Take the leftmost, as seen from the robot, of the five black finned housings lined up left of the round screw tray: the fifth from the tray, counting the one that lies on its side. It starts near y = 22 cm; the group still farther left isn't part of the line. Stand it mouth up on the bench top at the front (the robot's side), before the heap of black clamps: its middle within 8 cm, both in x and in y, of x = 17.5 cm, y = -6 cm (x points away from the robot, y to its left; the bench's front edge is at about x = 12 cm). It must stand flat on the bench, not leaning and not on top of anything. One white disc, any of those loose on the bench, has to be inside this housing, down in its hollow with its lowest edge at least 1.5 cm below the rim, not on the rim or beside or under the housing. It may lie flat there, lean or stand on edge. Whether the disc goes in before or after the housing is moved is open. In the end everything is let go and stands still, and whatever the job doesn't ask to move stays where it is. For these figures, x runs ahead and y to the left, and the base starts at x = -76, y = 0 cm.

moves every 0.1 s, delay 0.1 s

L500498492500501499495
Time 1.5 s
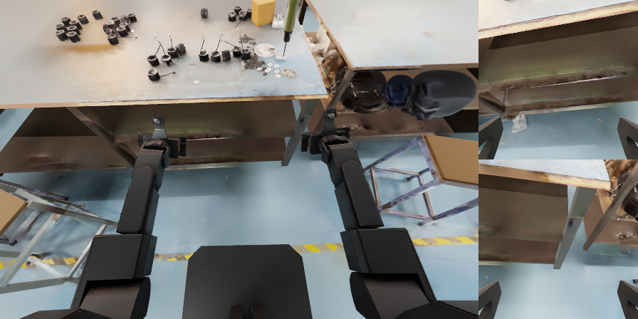C560 R568628351504554584599486504099e579606234 L435629348489553584598518501099e431605229

L500495486500502498495
L498489468500504496484
L493487452499505495487
L489482442499506495477
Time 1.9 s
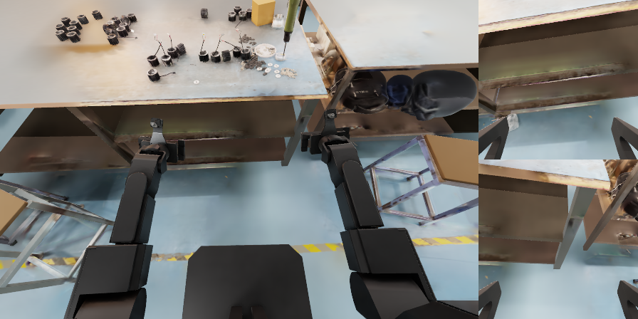C560 R568628351504554584599486504099e579606234 L436627338498555583599511495081e428604220

L491478440500507495485
L492476444501506496478
L493478447500506496488
L495483462500505497488
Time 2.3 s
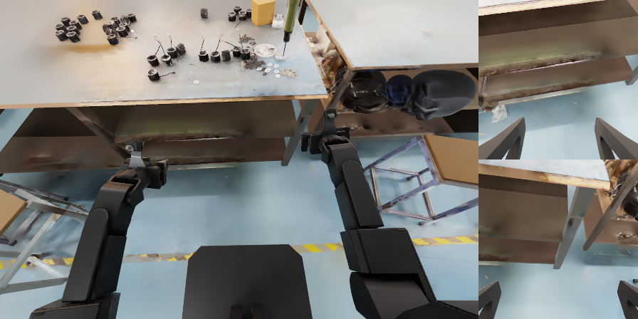C560 R568628351504554584599486504099e579606234 L435621315512556582599501486052e421599200

L495487474501503499500
L498492490
L499496496
L499497500
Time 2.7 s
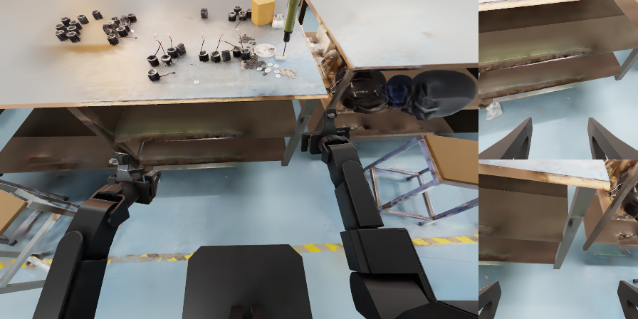C560 R568628351504554584599486504099e579606234 L434619309514556582599500483048e418595192

L499497500
L499497500
L499498500
hold
B504502497
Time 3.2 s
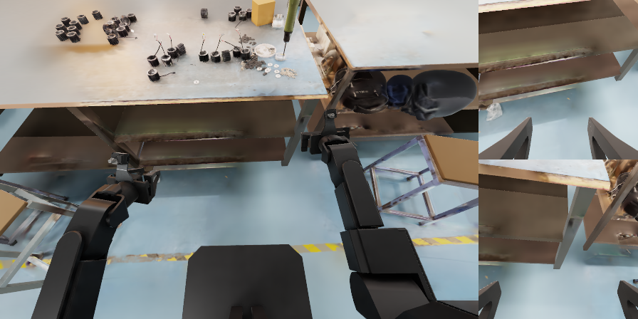C560 R568628351504554584599486504099e579606234 L434618309514556582599500483048e418595193

B509504495
B513506494
B517507494
B519508493
B519509493
B520509493
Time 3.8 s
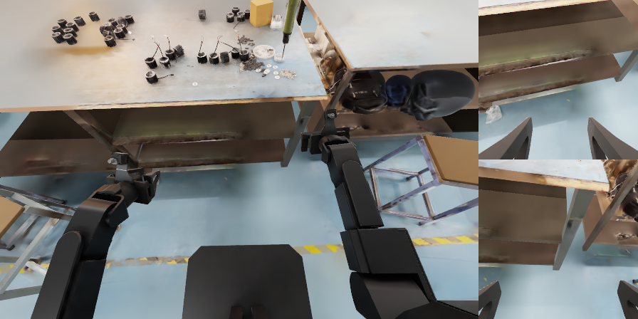C560 R568628351504554584599486504099e579606234 L434618309514556582599500483048e418595192

B520509493
B520509494
B520509494
B519509493
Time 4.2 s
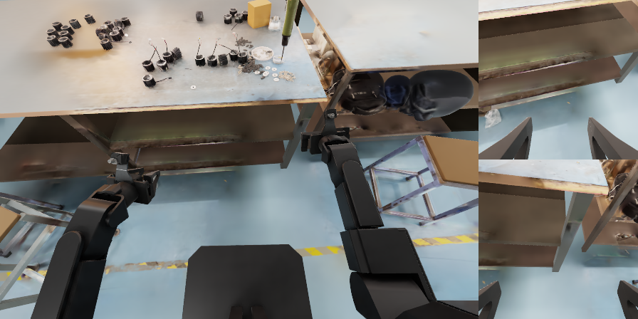C560 R568628351504554584599486504099e579606234 L434618309514556582599500483048e418595192

B519509493
B519509493
B519509493
B519509494
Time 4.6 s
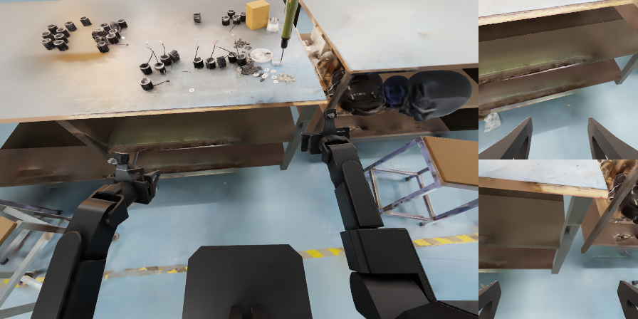C560 R568628351504554584599486504099e579606234 L434618309514556582599500483048e418595192

B520509494
B520509494
B520509493
B520509493
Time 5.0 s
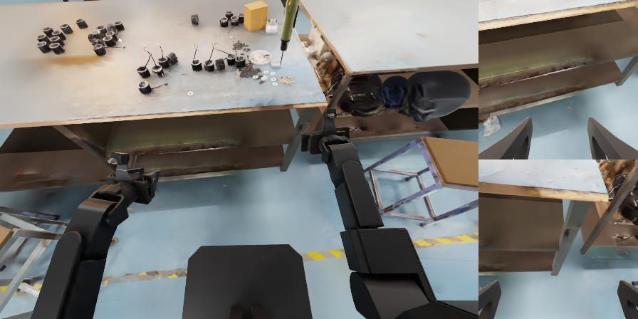C560 R568628351504554584599486504099e579606234 L434618309514556582599500483048e418595192

B519509493
B519509493
B519509493
B519509493
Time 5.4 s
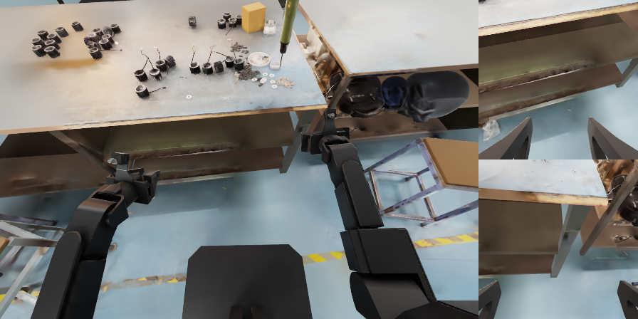C560 R568628351504554584599486504099e579606234 L434618309514556582599500483048e418595192

B519509493
B519509494
B519509494
B520509493
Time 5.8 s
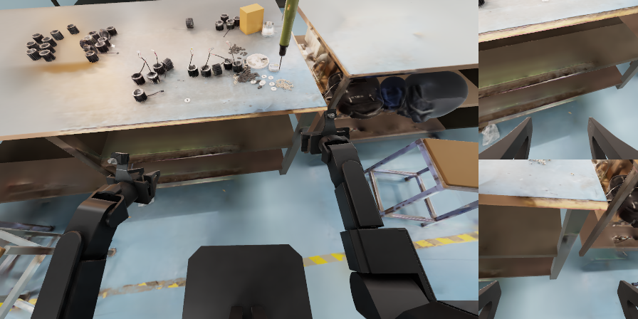C560 R568628351504554584599486504099e579606234 L434618309514556582599500483048e418595192

B520509493
B520509493
B520509493
B519509494
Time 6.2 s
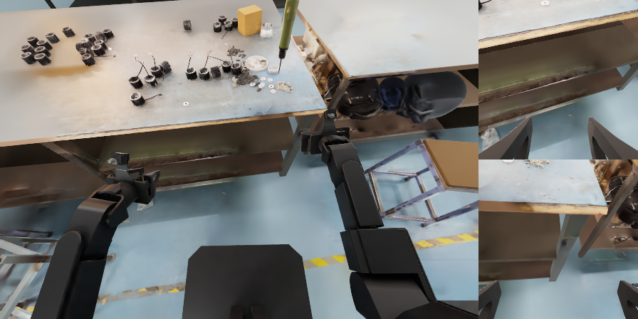C560 R568628351504554584599486504099e579606234 L434618309514556582599500483048e418595192

B519509494
B519509493
B519509493
B519509493
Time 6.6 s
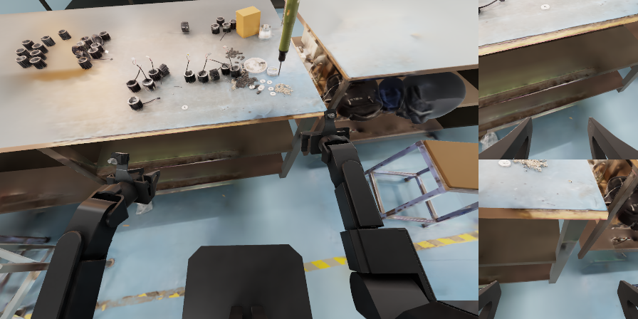C560 R568628351504554584599486504099e579606234 L434618309514556582599500483048e418595192

B519509493
B519509493
B519509494
B520509494
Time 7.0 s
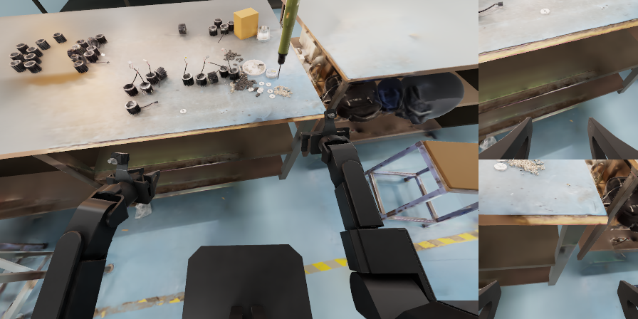C560 R568628351504554584599486504099e579606234 L434618309514556582599500483048e418595192

B520509493
B520509493
B519509493
B519509493
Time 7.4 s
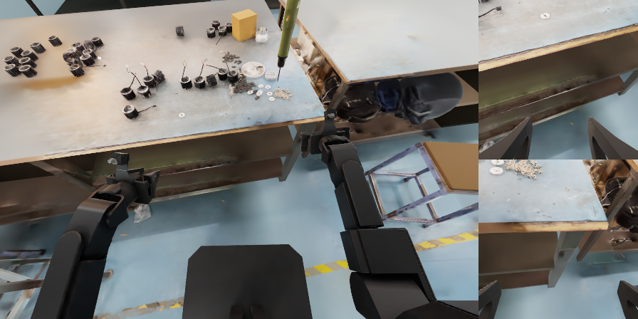C560 R568628351504554584599486504099e579606234 L434618309514556582599500483048e418595192

B519509494
B519509494
B519509493
B519509493
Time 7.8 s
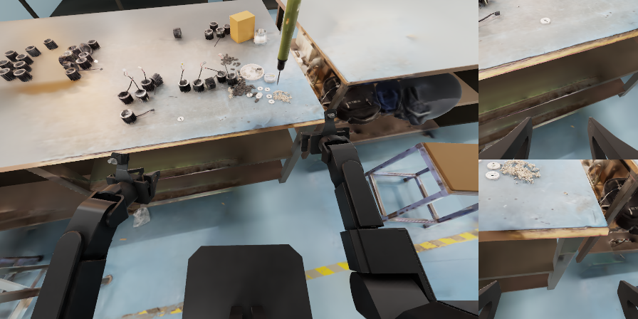C560 R568628351504554584599486504099e579606234 L434618309514556582599500483048e418595192

B519509493
B519509493
B520510493
B520510494
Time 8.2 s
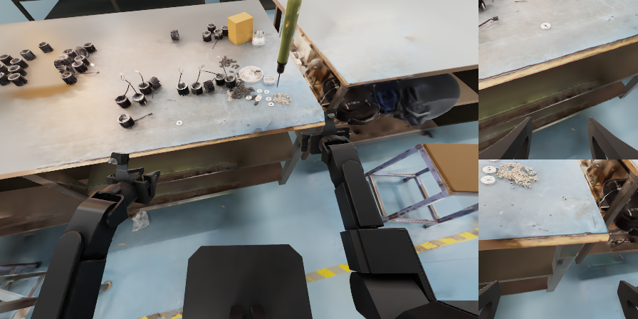C560 R568628351504554584599486504099e579606234 L434618309514556582599500483048e418595192

B520510494
B519509493
B519509493
B519509493
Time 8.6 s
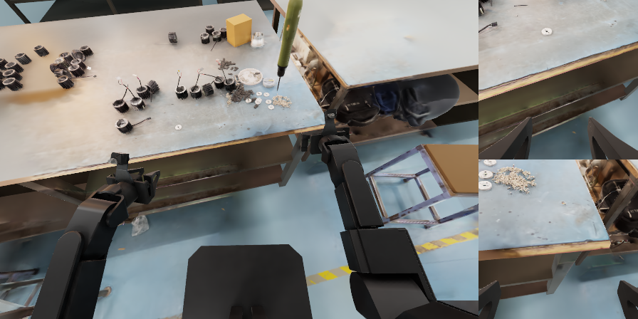C560 R568628351504554584599486504099e579606234 L434618309514556582599500483048e418595192

B519509493
B519509493
B519509493
B519509494
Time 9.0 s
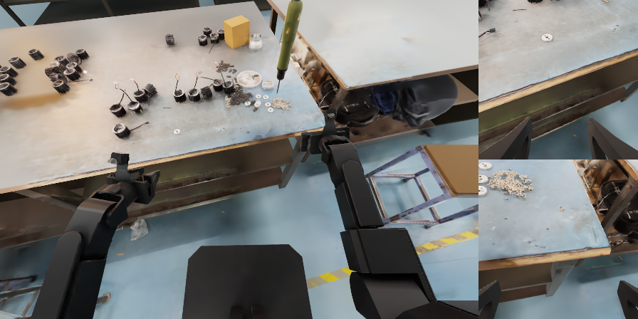C560 R568628351504554584599486504099e579606234 L434618309514556582599500483048e418595192

B519509494
B519509494
B519509493
B520509493
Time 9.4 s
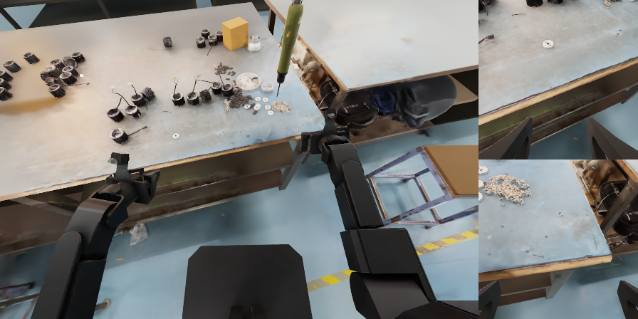C560 R568628351504554584599486504099e579606234 L434618309514556582599500483048e418595192

B520509493
B520510493
B519510493
B519510493
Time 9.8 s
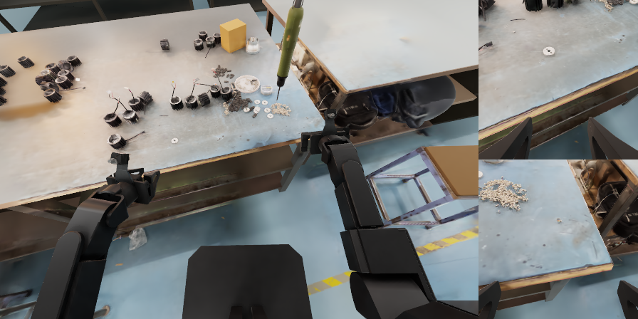C560 R568628351504554584599486504099e579606234 L434618309514556582599500483048e418595192

B519509494
B519509494
B519509494
B519509493
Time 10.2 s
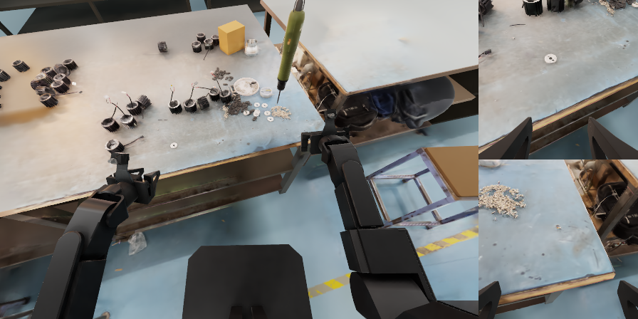C560 R568628351504554584599486504099e579606234 L434618309514556582599500483048e418595192

B519509493
B519509493
B519509493
B519509493
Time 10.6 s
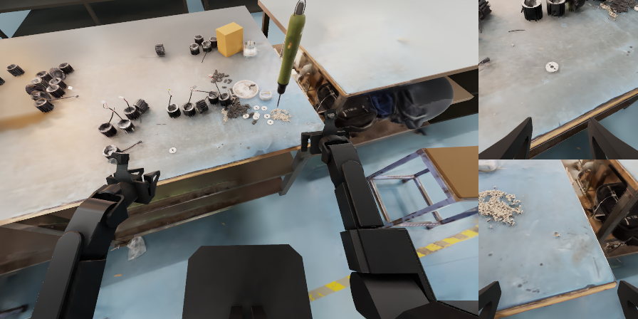C560 R568628351504554584599486504099e579606234 L434618309514556582599500483048e418595192

B519509493
B519509493
B519510494
B519510494
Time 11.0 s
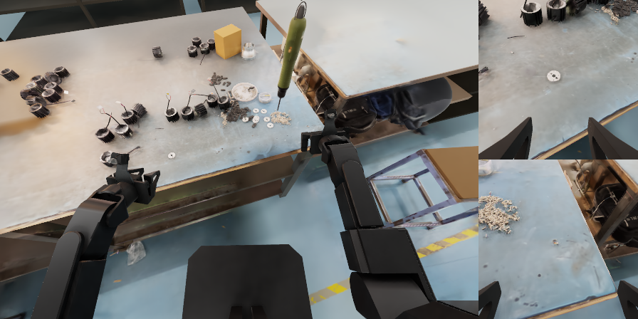C560 R568628351504554584599486504099e579606234 L434618309514556582599500483048e418595192

B519510493
B519509493
B519509493
B519509493
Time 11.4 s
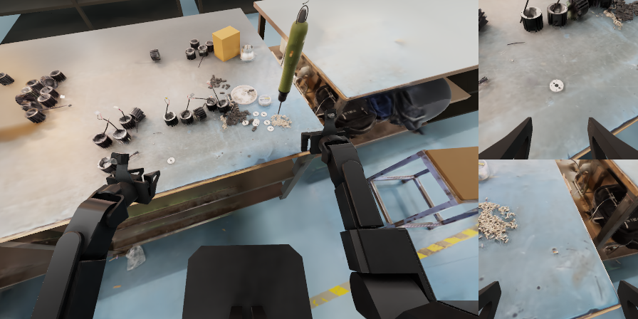C560 R568628351504554584599486504099e579606234 L434618309514556582599500483048e418595192

B519509493
B519509494
B520509494
B519509494
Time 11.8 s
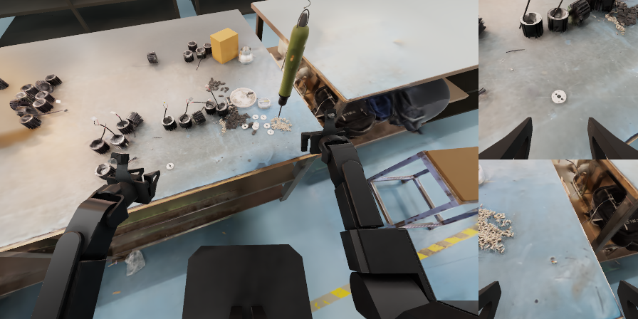C560 R568628351504554584599486504099e579606234 L434618309514556582599500483048e418595192

B519510493
B519510493
B515508495
B510506497
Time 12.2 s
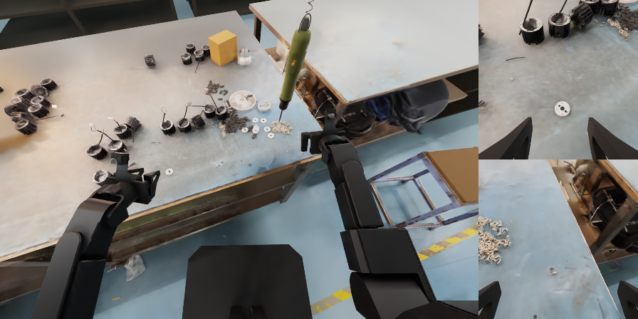C560 R568628351504554584599486504099e579606233 L434618309514556582599500483048e418595191

B506503499
hold
hold
hold
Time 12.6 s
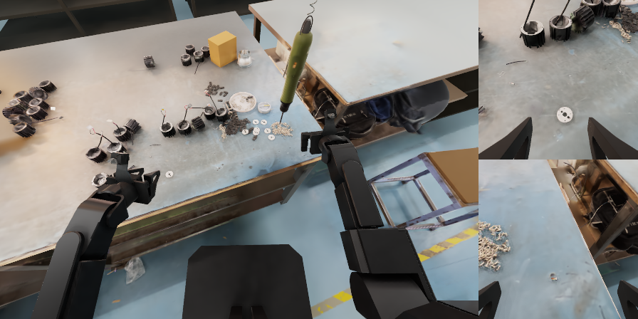C560 R568628351504554584599486504099e579606234 L434618309514556582599500483048e419596192

hold
L502504500498497500500
L503509501497495500500
L509518504495489501500
L515528506493485500500
L522533511495488496500
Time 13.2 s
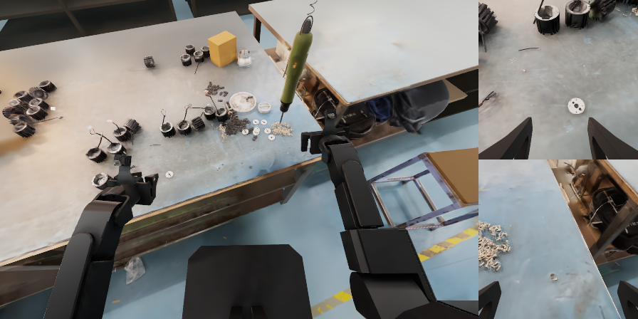C560 R568628351504554584599486504099e579606234 L433625307500562579600503498048e425598193

L514536518496491498500
L505531517497496499500
L504525514
L503514509
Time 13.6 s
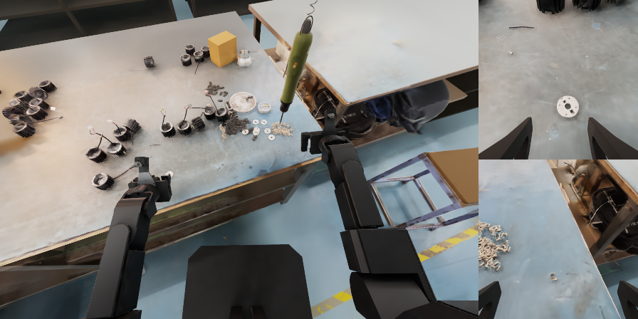C560 R568628351504554584599486504099e579606234 L435635312495564577600501506048e434603197

L504507507
L504502506
L504501506
L504501506
L504501506
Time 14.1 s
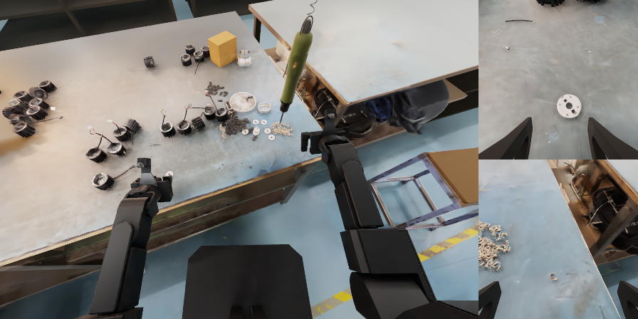C560 R568628351504554584599486504099e579606234 L435636312495565576600501506048e434603198

L504501504
L502502502
L502502500
hold
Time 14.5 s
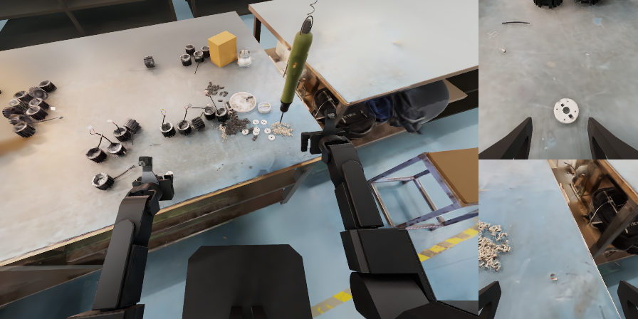C560 R568628351504554584599486504099e579606234 L436637313495565576600501506048e434603199

hold
hold
L501503506
L503507511
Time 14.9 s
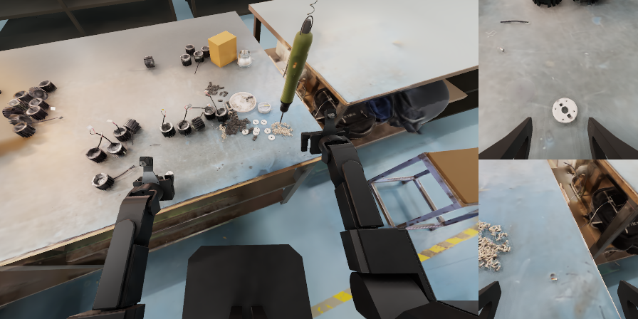C560 R568628351504554584599486504099e579606234 L436637314496565576600500506048e434604200

L504510512
L503512509
L500513504
L499512501
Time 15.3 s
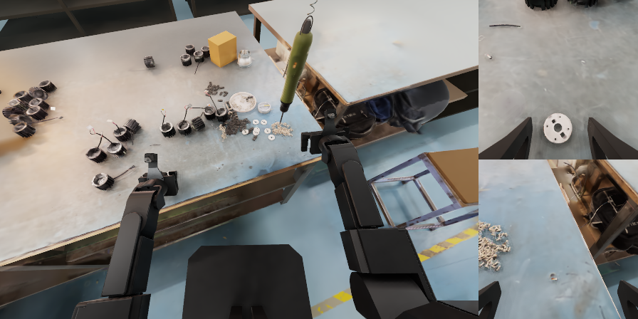C560 R568628351504554584599486504099e579606234 L438641318496564577600499505048e435605203

L499507499
L499507498
L499506498498499501470
L499507498498499501470
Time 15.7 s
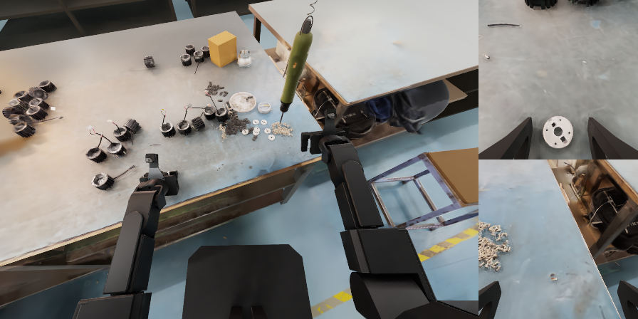C560 R568628351504554584599486504099e579606234 L437641319495563577600500506036e435605204

L502506497498500500482
L500506496498500500495
L500506496498500500495
L500506496498500500495
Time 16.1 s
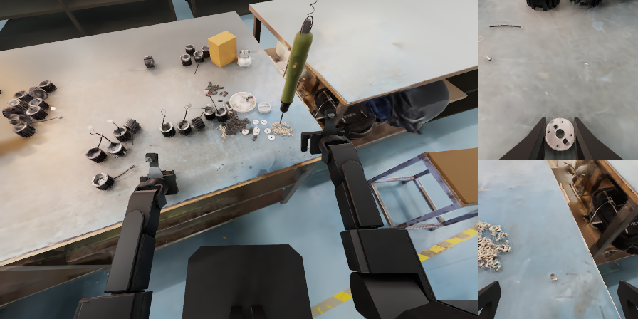C560 R568628351504554584599486504099e579606234 L437641319495563577600500506023e435605204

L500498498499500500505
L499489501
L497475518502496501500
L494461535506492501500
L494458556512487501500
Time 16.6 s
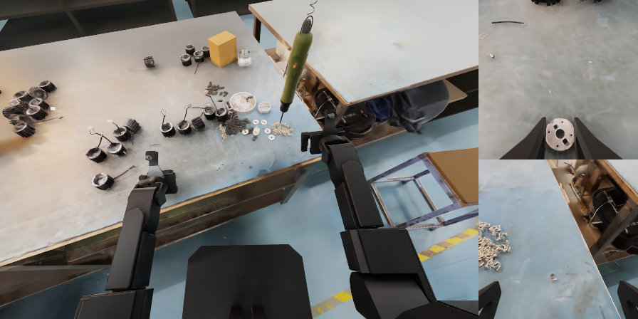C560 R568628351504554584599486504099e579606234 L436639322491567574599501511023e438606210

L491459570516483502500
L492479566511486500500
L490492558506491499500
L483500540503494501500
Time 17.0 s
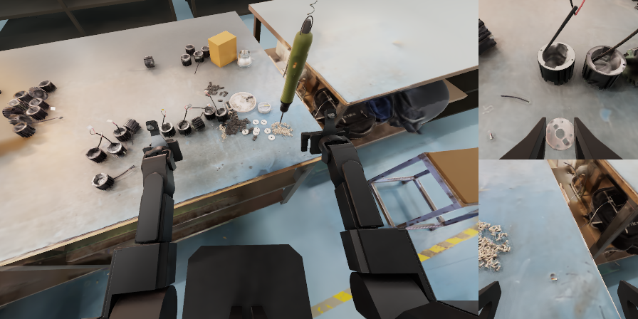C560 R568628351504554584599486504099e579606234 L434630347476555580596500528023e445608228

L484500527502497501500
L489499512e490497512
L489494506e490498505
L491489505503499501500
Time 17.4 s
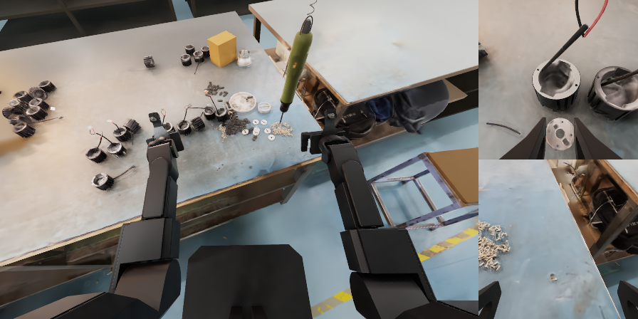C560 R568628351504554584599486504099e579606234 L433633352474556579595500531023e445607237

L491487504503499501500
L491487505503499501500
L492488504503499501500
L495491503
